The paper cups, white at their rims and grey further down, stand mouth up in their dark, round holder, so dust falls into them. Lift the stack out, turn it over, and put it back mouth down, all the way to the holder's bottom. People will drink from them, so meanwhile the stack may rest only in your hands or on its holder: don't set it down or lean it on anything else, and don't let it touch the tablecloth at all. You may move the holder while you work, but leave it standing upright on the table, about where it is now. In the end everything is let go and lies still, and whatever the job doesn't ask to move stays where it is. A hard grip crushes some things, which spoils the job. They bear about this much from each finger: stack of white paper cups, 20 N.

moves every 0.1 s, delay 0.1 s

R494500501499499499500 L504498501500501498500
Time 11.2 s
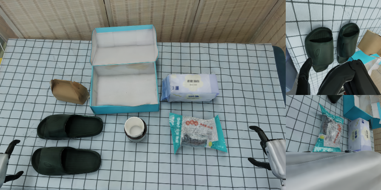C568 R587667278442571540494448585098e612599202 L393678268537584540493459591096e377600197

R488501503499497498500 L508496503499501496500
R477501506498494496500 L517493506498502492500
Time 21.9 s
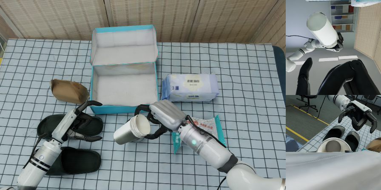C568 R498656291415543470458481589063e601607229 L465655293599490504496496600096e387605226

R506502497492508516500 L505506491498501495500
R507503497493508515500 L505505491498501495500
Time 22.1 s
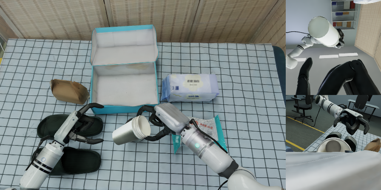C568 R499657290409530473466483593063e601615222 L466656292599486503497497600096e387607226

R506503497493509515500 L505505491499501495500
R506503497493509515500 L505506490499501495500
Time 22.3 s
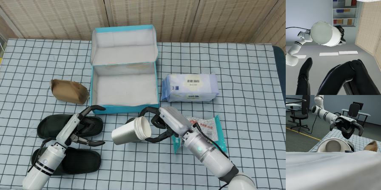C568 R501657289404518477474485595063e600623214 L467657290598482502498498600096e388609225

R506503497492509515500 L508505491499501495500
R507504497493509514500 L510505493499501495500
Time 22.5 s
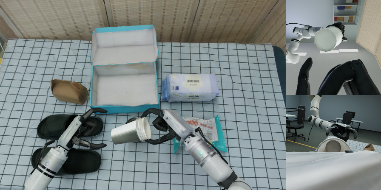C568 R501657288402505482482488598063e596631205 L469658288598478501499499600096e388612225

R507503497493508514500e498503489 L513503495499500497500
R506503498495506512500 L514502496
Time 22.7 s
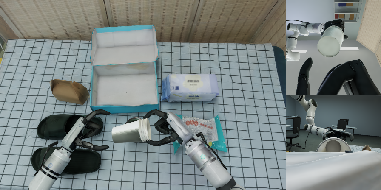C568 R503657288401492489490494599063e594635199 L471658287597476501499499600096e389614225

R504504497499503505500 L512500497499500498500
R502502498499503504500 L510500499
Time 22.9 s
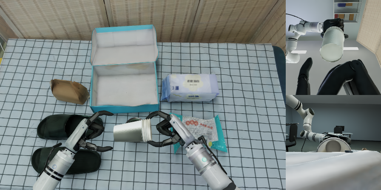C568 R504658287401484493493497600063e595633200 L474659286597475501499500600096e390616225

R502502499499503503500 L509500500
R502501500498502503500 L508500500
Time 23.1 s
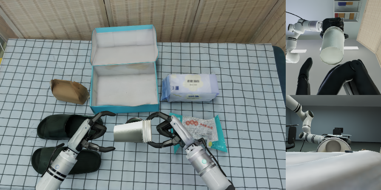C568 R504658287402482495495497600063e595633200 L475659286597474501499500600096e391617225

R502501500498502503500 L508499499
R502501500498502503500 L507499500
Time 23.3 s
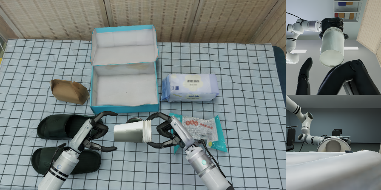C568 R504658287402480496496499600063e595634199 L477659286597474501499500600096e392617226

R501501500499501502500 L507499500
R501501501499501502500 L507500500
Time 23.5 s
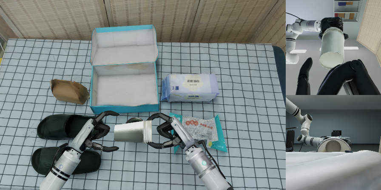C568 R504658286403478498497500600063e595634199 L478659286597474501499500600096e392618226

L505500499
L502500499
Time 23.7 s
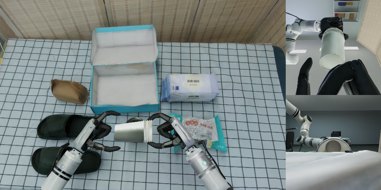C568 R505658287403477498498501600062e595634199 L479659286597474501499500600096e392618226

hold
hold
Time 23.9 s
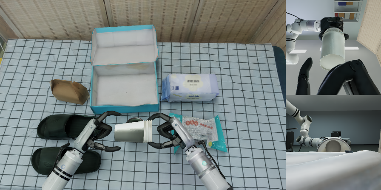C568 R505659287403477498498501600062e595634199 L479659286597474501499500600096e393618226

L501501499500500500492
L501502498500500500492
L501502498500500500484
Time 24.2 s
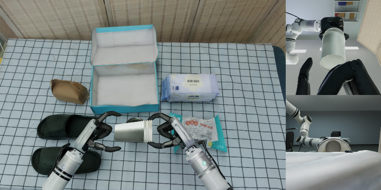C568 R505659287403477498498501600062e594634199 L480659286597474501499500600093e393619226

L500501499500500500484
L499501500500500500484
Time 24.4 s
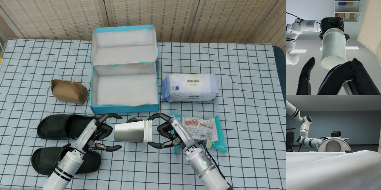C568 R505659287403477498498501600062e594634199 L480659286597474501499500600079e393619226

L499501500500500500484
L499501500500500500484
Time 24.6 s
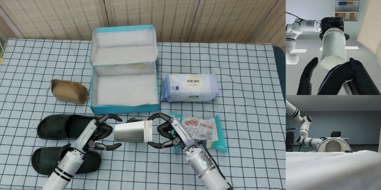C568 R505659287403477498498501600062e594634199 L480659286596474501499500600064e393619226

L500500500500500500488
L500500500500500500495
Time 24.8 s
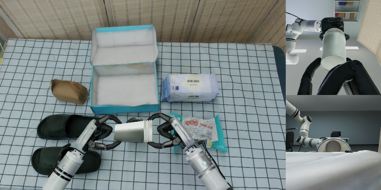C568 R505659287403477498498501600062e594634199 L480659286597474501499500600052e393619226

hold
hold
